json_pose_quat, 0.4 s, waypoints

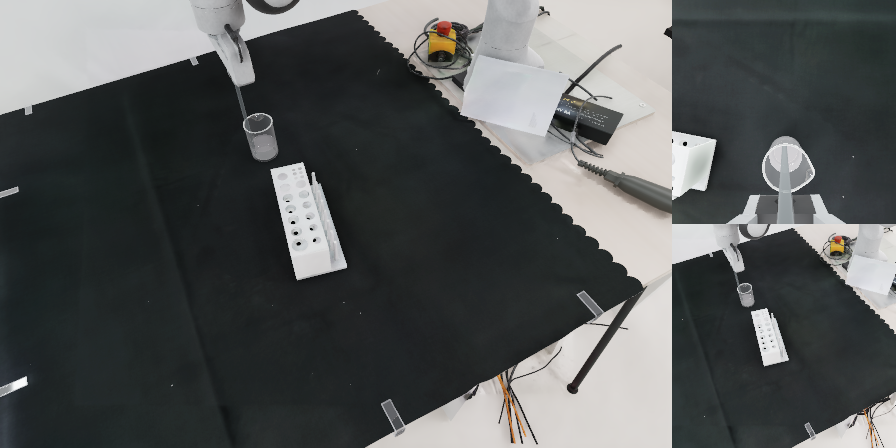R 632 -82 233, 2 -1 -100, 0 -100 1, 7. Camera 763 700 748, -23 -55 -81, -90 44 -4
{"arm": {"position": [0.632, -0.082, 0.233], "rotation": [0.003, 1.000, 0.001, 0.008], "gripper": 0.007}}

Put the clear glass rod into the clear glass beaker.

{"arm": {"position": [0.578, -0.074, 0.234], "rotation": [-0.001, 1.000, 0.002, 0.003], "gripper": 0.000}}
